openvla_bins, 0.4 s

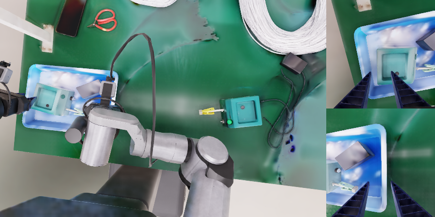R -186 -4 809, -15 -30 94, 97 13 20, 46. L -451 -41 789, 13 -28 95, 96 27 -6, 42. Camera 868, -7 3 -100

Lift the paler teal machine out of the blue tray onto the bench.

128 128 135 129 126 129 110 128 127 133 128 128 128 103
